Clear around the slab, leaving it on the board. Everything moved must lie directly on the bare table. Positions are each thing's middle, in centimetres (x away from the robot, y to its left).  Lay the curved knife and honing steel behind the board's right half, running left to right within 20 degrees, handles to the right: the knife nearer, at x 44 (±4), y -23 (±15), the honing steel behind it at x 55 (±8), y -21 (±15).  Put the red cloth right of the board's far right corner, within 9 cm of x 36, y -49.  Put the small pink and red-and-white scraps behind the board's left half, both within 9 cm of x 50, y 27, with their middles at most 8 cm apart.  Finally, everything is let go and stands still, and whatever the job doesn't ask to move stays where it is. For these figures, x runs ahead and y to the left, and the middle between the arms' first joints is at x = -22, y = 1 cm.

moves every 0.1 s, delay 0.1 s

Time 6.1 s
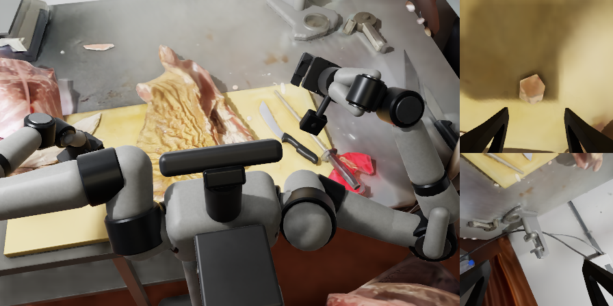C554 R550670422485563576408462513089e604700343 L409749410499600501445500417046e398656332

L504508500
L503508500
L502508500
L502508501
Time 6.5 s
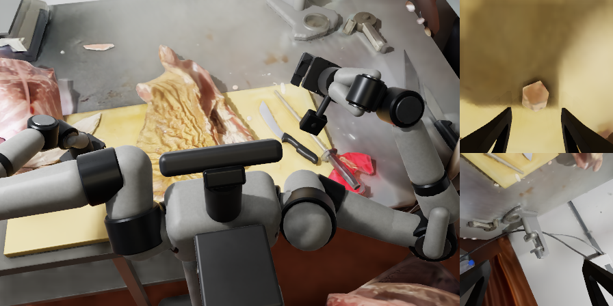C554 R550670422485563576408462513089e604700343 L410751410499600501444500417048e398657333

L502507500
L500507499
L499507500
L499508500
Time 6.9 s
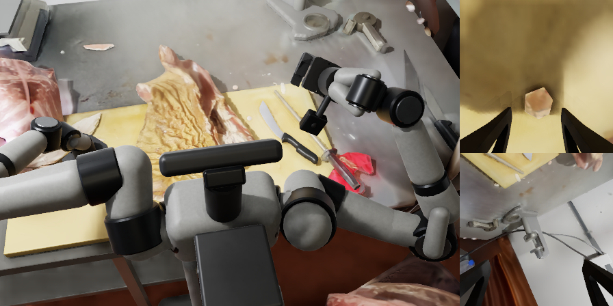C554 R550670422485563576408462513089e604700343 L411753410499600501444500417048e398658334

L499509499
L499509499
L499508499
L499508500
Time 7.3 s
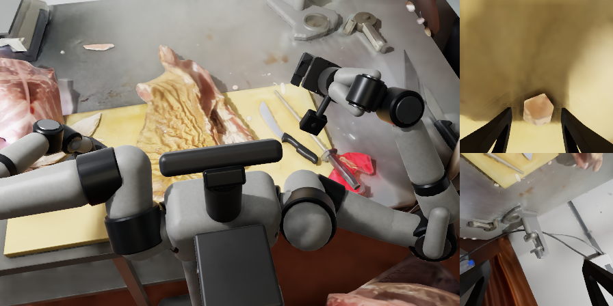C554 R550670422485563576408462513089e604700343 L411756410499600501444500417048e398660334

L499508500
L499508499
L500500500
hold
L500500499
hold
L499500499500500500460
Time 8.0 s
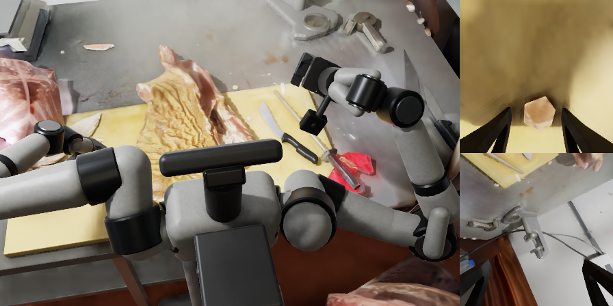C554 R550670422485563576408462513089e604700343 L411757410499600501444500417048e397660335

L499501499500500500460
L500501499500500500467
L500500499500500500475
L499500500500500500476
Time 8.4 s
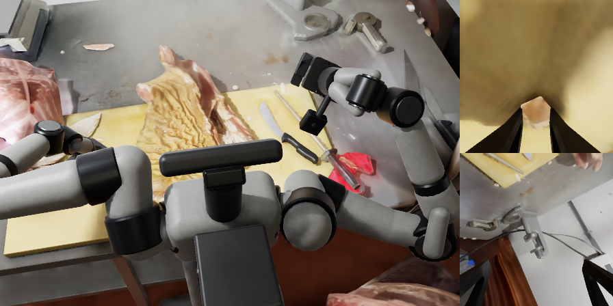C554 R550670422485563576408462513089e604700343 L411757410499600501444500417025e397660335

L499500500500500500477
L500500500500500500477
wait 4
L499487501
L498473502
L498467510501496499490
L496466520503492499490
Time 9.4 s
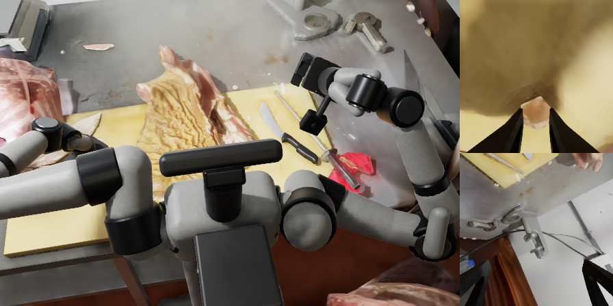C554 R550670422485563576408462513089e604700343 L411750412501600501446501416024e398658334

L498480527503486498490
L498491533504482497490
L502498537505482496490
L505500536504483496490
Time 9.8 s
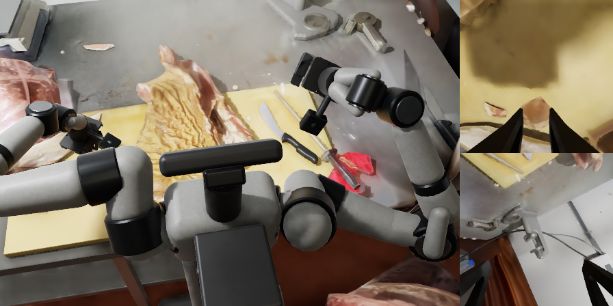C554 R550670422485563576408462513089e604700343 L410744424503600508467508406024e398659337

L504501537504482496490
L504501536504482495490
L504501536504482495490
L504501536504482495490
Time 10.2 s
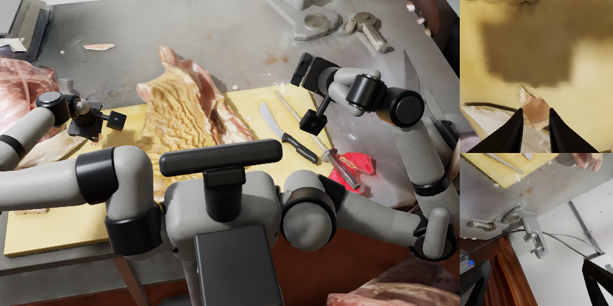C554 R550670422485563576408462513089e604700343 L410744438505599515494515401024e398666345

L505501537505482495490
L506501537505482495490
L506501537504482495490
L506500538504482494490
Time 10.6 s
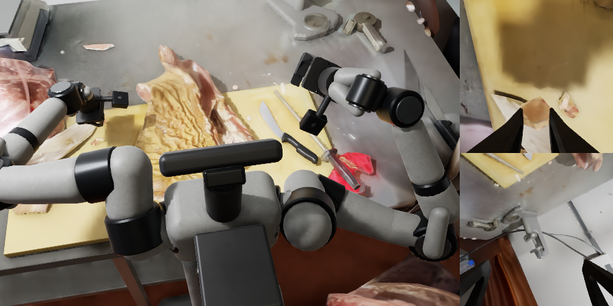C554 R550670422485563576408462513089e604700343 L409744453505597523522521405024e400673354

L507500538505482494490
L506501537505482495490
L507502537504483495490
L507501537504483495490
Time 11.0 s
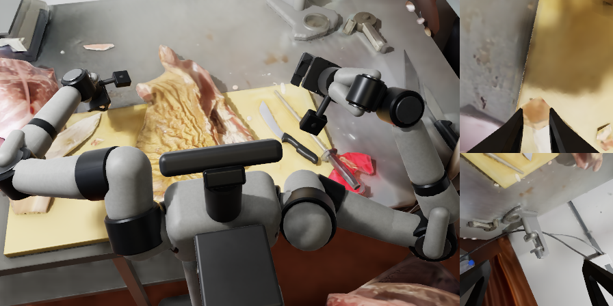C554 R550670422485563576408462513089e604700343 L410744468505595531548525416024e405681365

L506500538505482496490
L507500538505482496490
L508505537505484495490
L509508536505486496490
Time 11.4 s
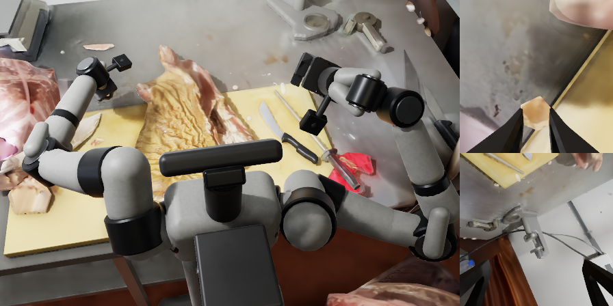C554 R550670422485563576408462513089e604700343 L409746482501593538570526433024e414687377

L508506521502492497490
L510512512501497498490
L505514512501497499490
L501517511501497499490
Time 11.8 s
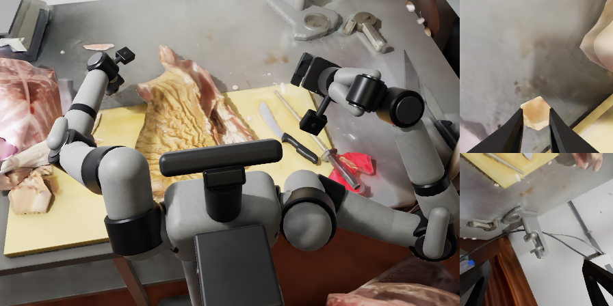C554 R550670422485563576408462513089e604700343 L410751489499592540576527441024e422691384

L506511508
L506508506
L503509504
L502510503
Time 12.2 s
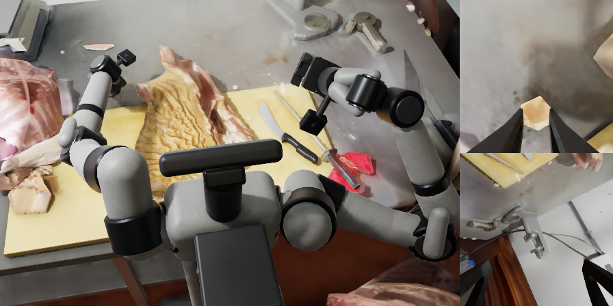C554 R550670422485563576408462513089e604700343 L411755491499591541577527442024e426692387

L503510503
L503507503
L503504503
L503505503
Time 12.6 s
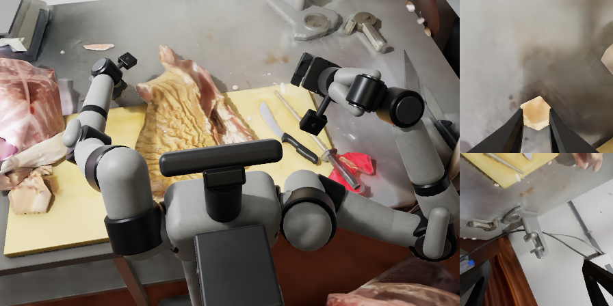C554 R550670422485563576408462513089e604700343 L411758492499591541577526442024e428693388

L502506502
L502505502
L502503502500500500514
L502501501500500500514
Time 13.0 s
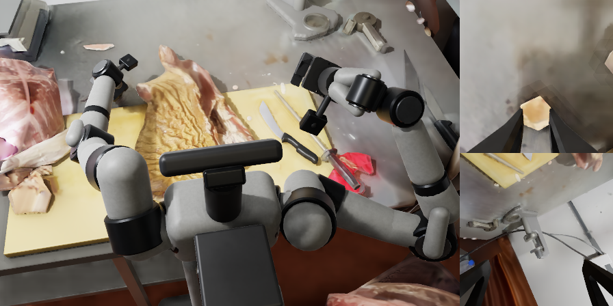C554 R550670422485563576408462513089e604700343 L411760492499591540577526442024e429693389

L503499502500500500512
L502498502
L502499501
hold
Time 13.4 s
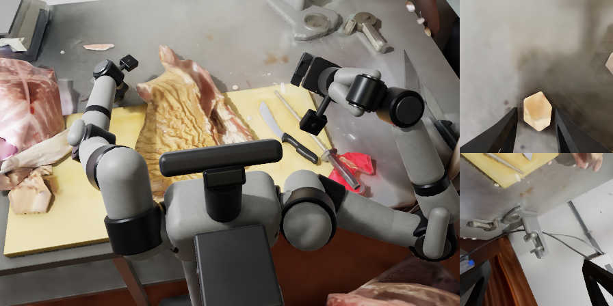C554 R550670422485563576408462513089e604700343 L412761492499592540577526442036e430693389

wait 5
L501496500
L501492499
L500480498501500500508
L496471496500500500508
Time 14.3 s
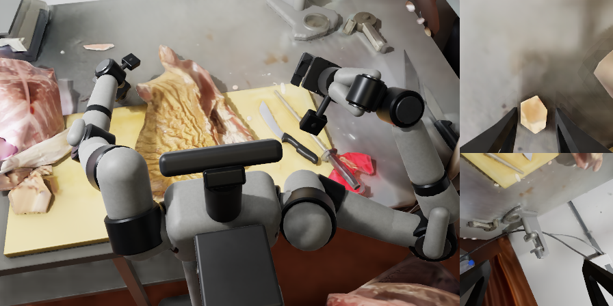C554 R550670422485563576408462513089e604700343 L414759492500591540577526442038e429693389

L491467489499500501505
L491468483498500501500
L491481474495501501500
L487492467492502502500
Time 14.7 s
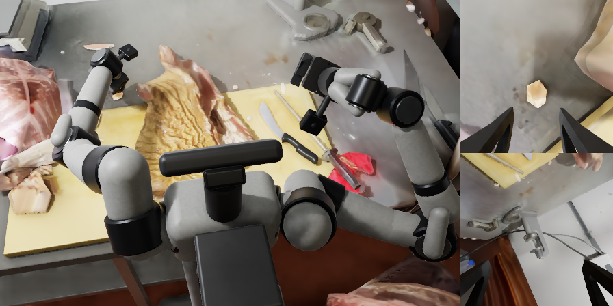C554 R550670422485563576408462513089e604700343 L413746487500592538576525440044e420688383

L486499464491502502500
L487502463492502501500
L488502463492502501500
L488502463492502501500
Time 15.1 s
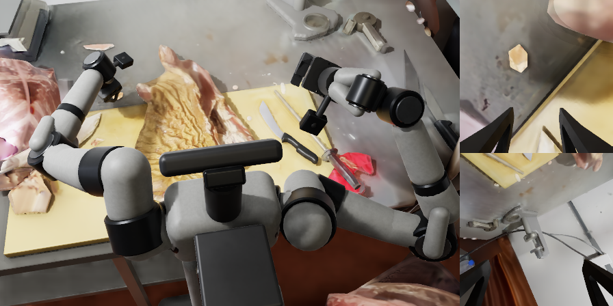C554 R550670422485563576408462513089e604700343 L411745473500596528572519434044e412684375

L488504462491502501500
L488502463492503501500
L489503463491503501500
L489501464492502501500
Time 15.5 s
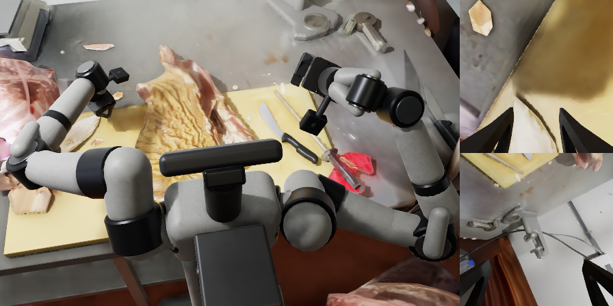C554 R550670422485563576408462513089e604700343 L408748458501599515569511428044e407680368

L492499479495501501500
L493499481496501501500
L494500479495501501500
L493501476495501501500
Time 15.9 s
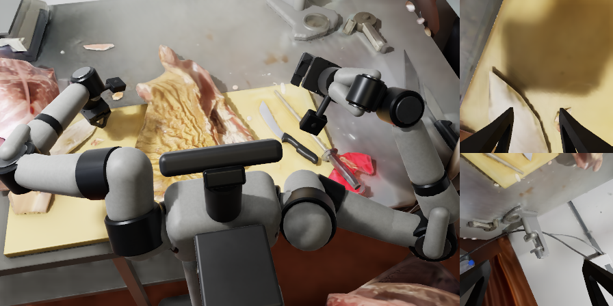C554 R550670422485563576408462513089e604700343 L407748450500600508567506426044e404677364

L494499485497500500500
L496499488497501500500
L497500488497501500500
L497500488
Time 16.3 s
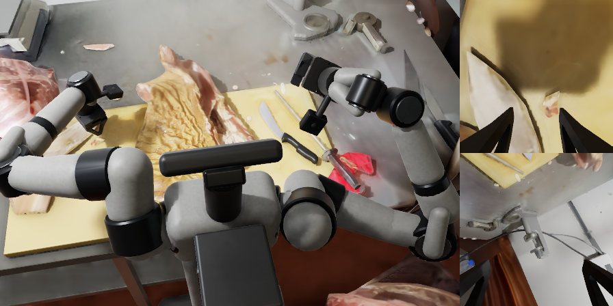C554 R550670422485563576408462513089e604700343 L405749445500600504566503425044e402675361

L496499490498501500500
L496501490
L497501490497501501500
L497500490
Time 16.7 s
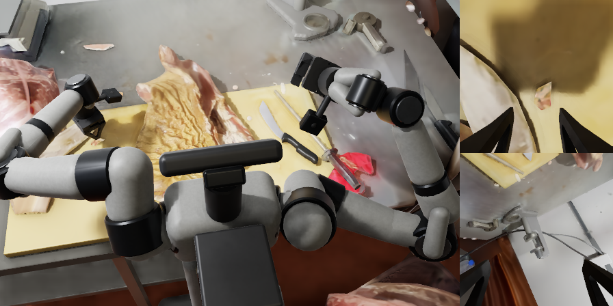C554 R550670422485563576408462513089e604700343 L405749441500600502565502424044e402674359

L498500492
L497498496
L498499497
L499500498
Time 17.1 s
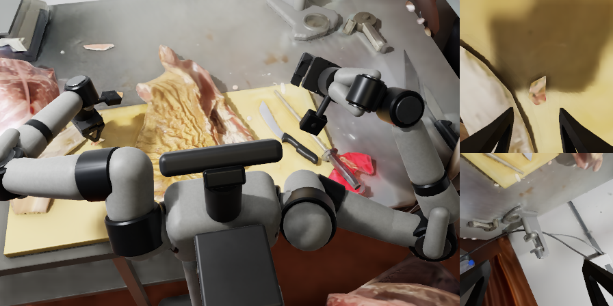C554 R550670422485563576408462513089e604700343 L405749440499600501565501424044e401673358

L498500498
L498500498
L499500498
hold
hold
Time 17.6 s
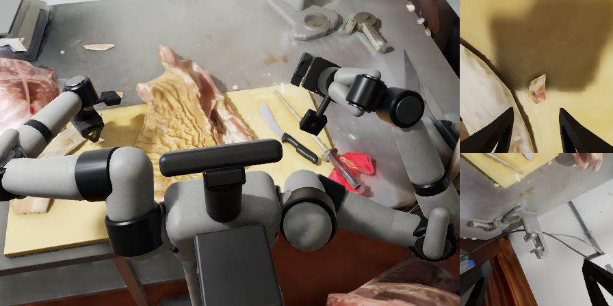C554 R550670422485563576408462513089e604700343 L404749440499600501565501424044e401673358

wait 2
L501503500499500500492
L502506501499500500492
L502506502
L503506503
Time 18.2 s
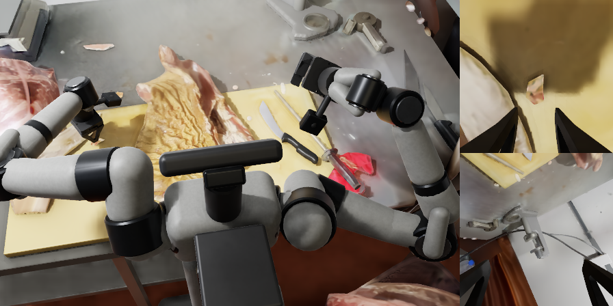C554 R550670422485563576408462513089e604700343 L405749439500600500565501424035e401673358

L503507502
L503508502
L502508502
L502508503
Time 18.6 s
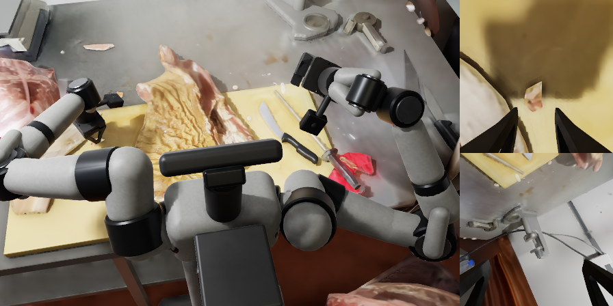C554 R550670422485563576408462513089e604700343 L406752440500600500565500424035e402674359

L502507502
L501506502
L500506502
L500507502
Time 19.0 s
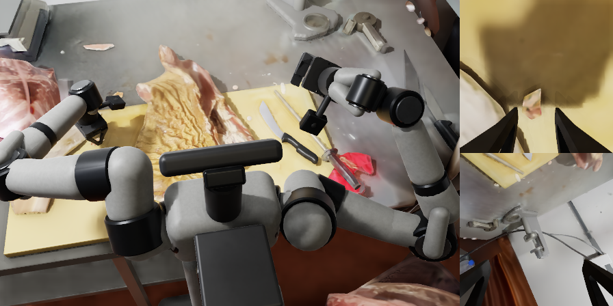C554 R550670422485563576408462513089e604700343 L406754440500600500565500424035e402676359

L500507502
L500506502
L500506502
L500506502
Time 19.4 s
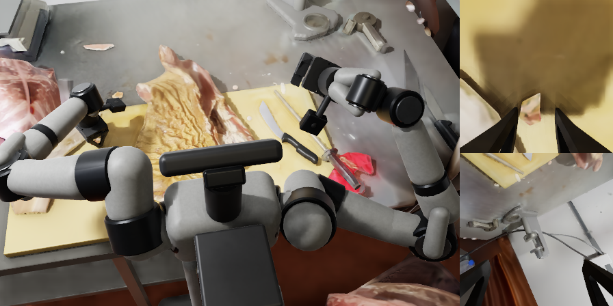C554 R550670422485563576408462513089e604700343 L406756439500600500565500424035e402677360

L500506502
L500507502
L500500500
hold
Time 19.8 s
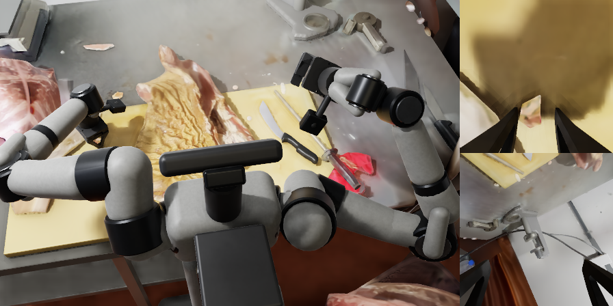C554 R550670422485563576408462513089e604700343 L406757439500600500565500424036e402677360

hold
hold
L500500502500500500464
L500500502500500500464
L500500501500500500480
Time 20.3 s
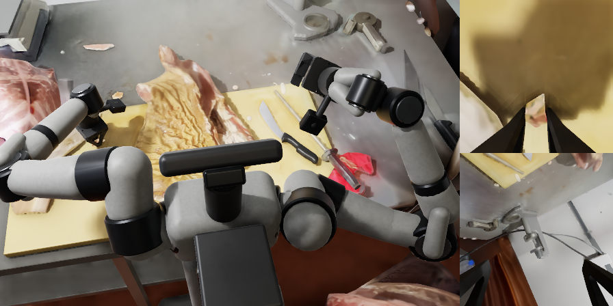C554 R550670422485563576408462513089e604700343 L406756439500600500565500424019e402677360

L500500500500500500483
L500500500500500500484
L500500500500500500484
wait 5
L499487501
L498474502
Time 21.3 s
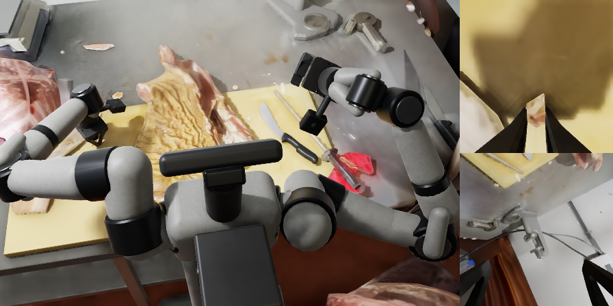C554 R550670422485563576408462513089e604700343 L406756439500600500565500424017e402677360

L497467511503501500490
L494468517505501501490
L493480524506502501490
L493491531507503501490
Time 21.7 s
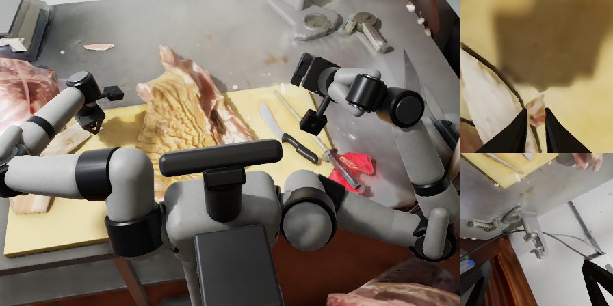C554 R550670422485563576408462513089e604700343 L405746444499600504564504423017e402673360

L496498534509503500490
L500502535509504500490
L497504534508504500490
L497503534508504500490
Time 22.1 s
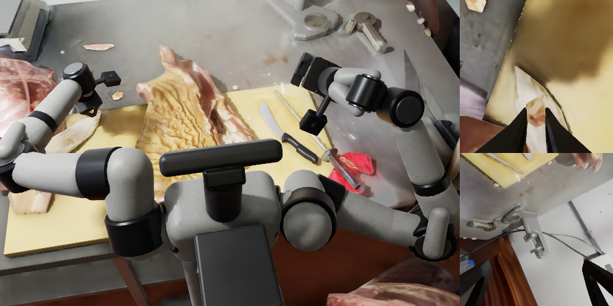C554 R550670422485563576408462513089e604700343 L402744460498598517559515421017e405677365

L498502535509504500490
L498503535509504500490
L498504534509504500490
L498504534509503500490
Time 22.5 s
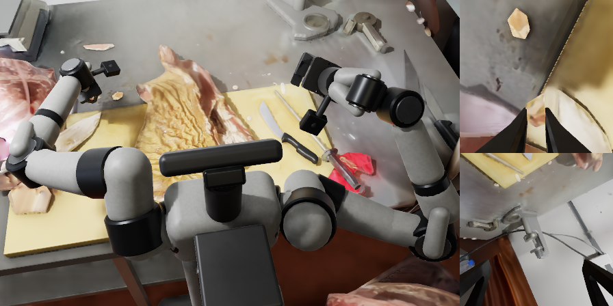C554 R550670422485563576408462513089e604700343 L399744474498595531554526420017e409682372

L500509532508503500490
L501514531507503500490
L504513518503502500490
L506516511501501499490
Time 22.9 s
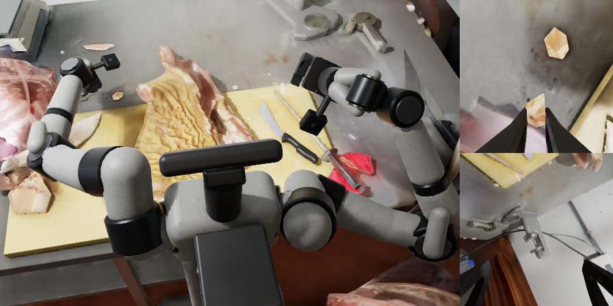C554 R550670422485563576408462513089e604700343 L397747484498592539552534421017e414686378

L503517510502501500490
L502518510
L503515505
L504511504
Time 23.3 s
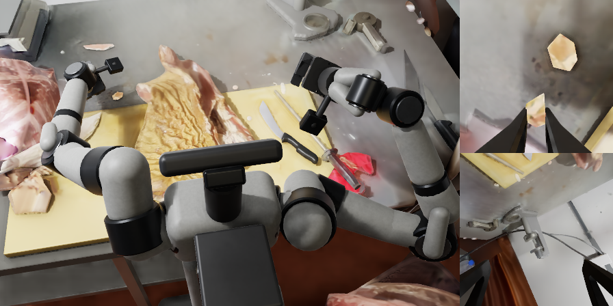C554 R550670422485563576408462513089e604700343 L398754488498592540551535421017e419689382

L503509504
L501510503
L502509502
L502509502
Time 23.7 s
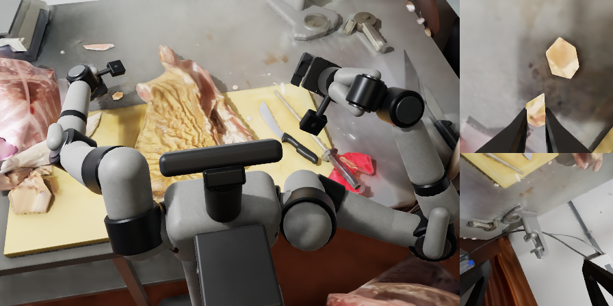C554 R550670422485563576408462513089e604700343 L398757489499592540551535421017e421690384

L501506502
L501506501
L502507502
L502506502
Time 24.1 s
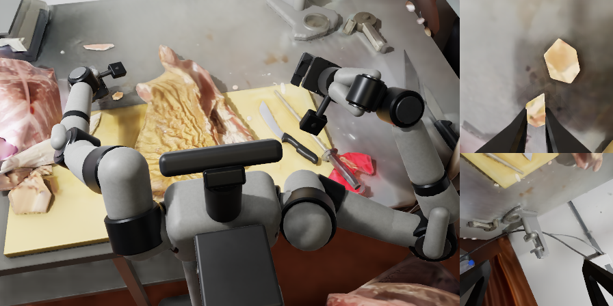C554 R550670422485563576408462513089e604700343 L398759490498591541551536422017e423691385

L502504501500500499514
L502502501501501499514
L500501500500500500512
hold
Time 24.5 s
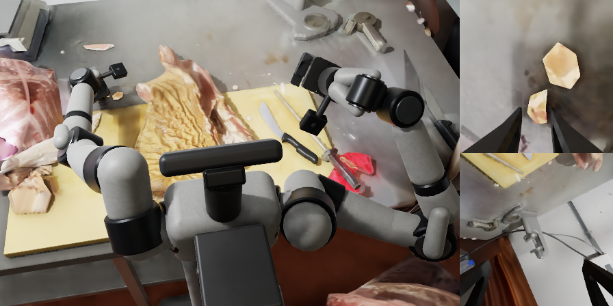C554 R550670422485563576408462513089e604700343 L399760490499591541550536421029e424691386

hold
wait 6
L500496499
L500492499
L501482499501501500515
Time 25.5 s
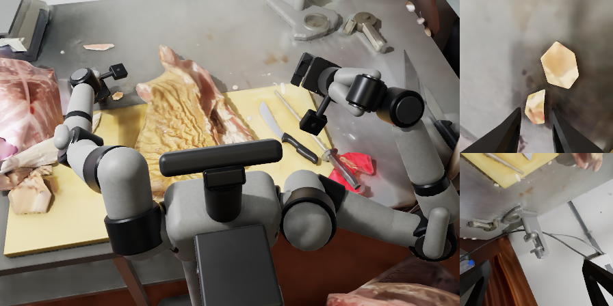C554 R550670422485563576408462513089e604700343 L400760490499592540551535421029e423691385

L497475496501500500515
L494469494501500500508
L495467494
L497469491
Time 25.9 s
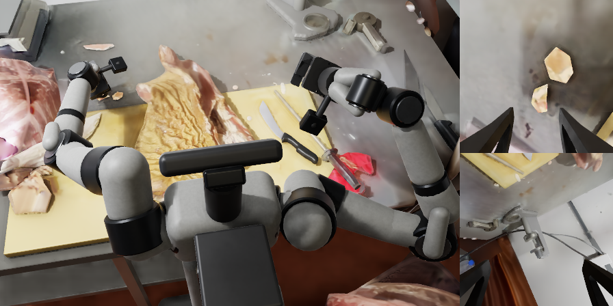C554 R550670422485563576408462513089e604700343 L401750488500591541551535421044e417688381

L499470489
L500472485
L499474483
L500476482
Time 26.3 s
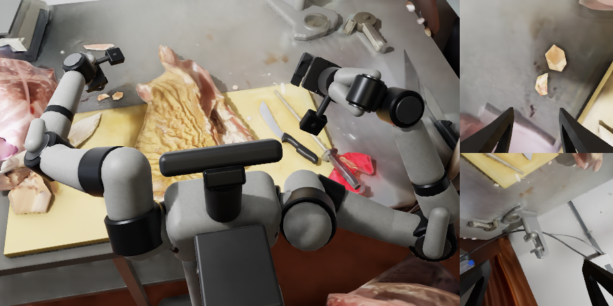C554 R550670422485563576408462513089e604700343 L402739484500591542550536421044e411683375

L500477482
L499486489
L498495495
L500500498
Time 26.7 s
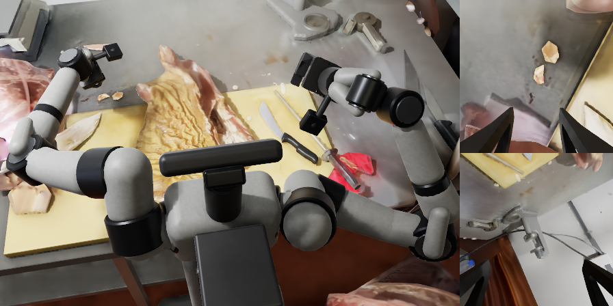C554 R550670422485563576408462513089e604700343 L403732480500591542550537422044e408680371

L499501497
L499501498
L499501498
hold
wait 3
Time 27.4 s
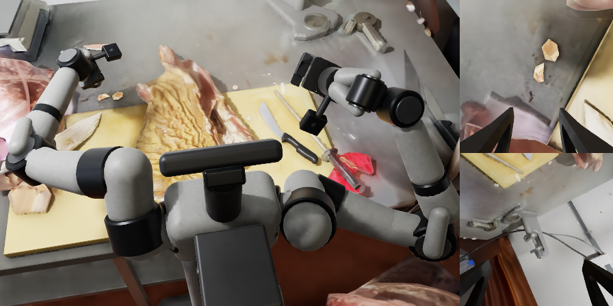C554 R550670422485563576408462513089e604700343 L402732480499591542550536422044e408679370

hold
R499500501e500500500
R499500502499500501500e500500502
R499500504498500503500e501499504
R498498507498500505500e501499506
R497498510497500507500e502498509
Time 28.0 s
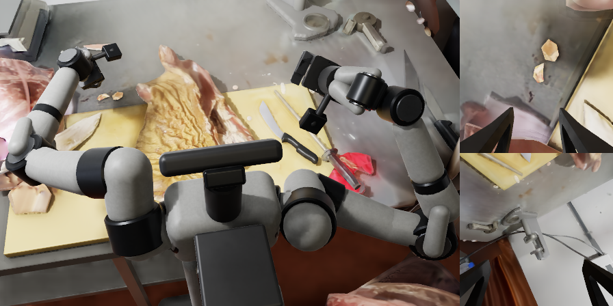C554 R550670423484564575409460514089e604700344 L402732480500591542550536422044e408679370

R497497512496501508500e502497511
R496496514496501509500e502495512
R496495516495501509500e503494514
R496495518494501510500e503493516
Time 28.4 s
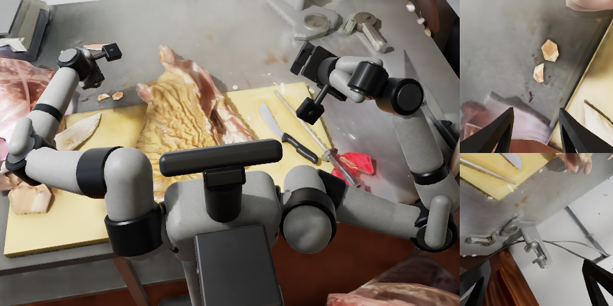C554 R548671428476568569415450519089e605699349 L402732480500591542550536422044e408679370

R495494519494501511500e502493517
R494495521493502512500e502492517
R494495522492503512500e502490518
R494496523491503511500e502489519
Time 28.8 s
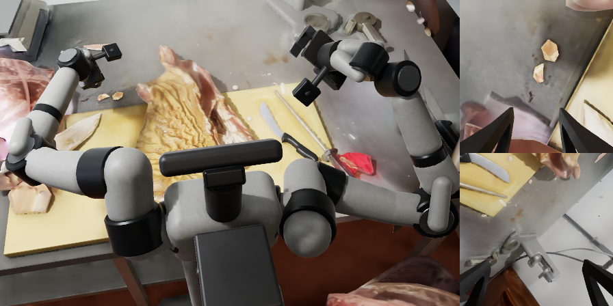C554 R545671435467571562424441526089e606696355 L402732480500591542550536422044e408679370

R493497524491504511500e502488519
R493498524490505511500e501487518
R493500524489505510500e501485518
R493501525488506510500e500484518
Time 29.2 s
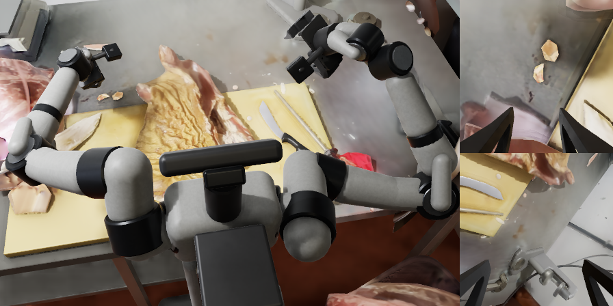C554 R542672446457575550437435543089e606691364 L402732480500591542550536422044e408679370

R493503524488507509500e500483517
R494505523488508508500e500482516
R495508522487509506500e499480515
R496511521486510505500e499479514
